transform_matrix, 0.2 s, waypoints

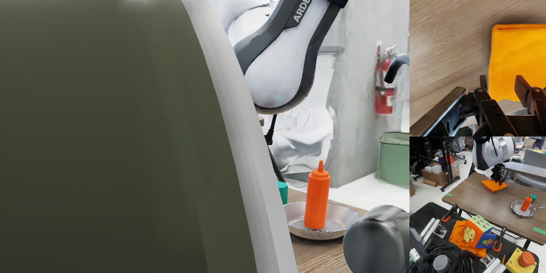R 684 50 72, 32 -16 -93, 45 89 0, 39. Camera -3 577 370, 75 -63 -23, -64 -77 0
matrix: -0.834 0.448 0.321 0.684 0.420 0.894 -0.157 0.050 -0.358 0.004 -0.934 0.072; gripper: 0.039

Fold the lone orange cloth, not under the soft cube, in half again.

matrix: -0.828 0.452 0.331 0.691 0.419 0.892 -0.169 0.049 -0.372 -0.001 -0.928 0.068
